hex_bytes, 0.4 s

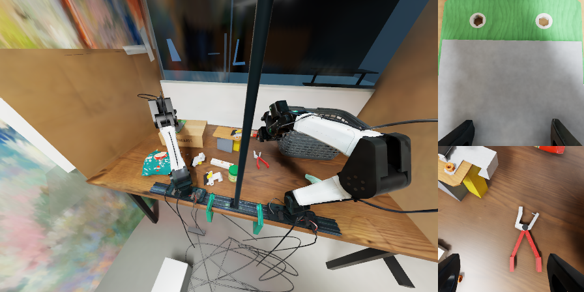R 245 394 558, -10 77 63, 99 1 14, 70. L -356 488 856, 3 85 53, 100 2 -8, 61. Camera 621, 0 63 78, 100 0 0

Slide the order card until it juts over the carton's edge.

8057FD80581481B7FC5E37CB8917ED85E7EB77973C
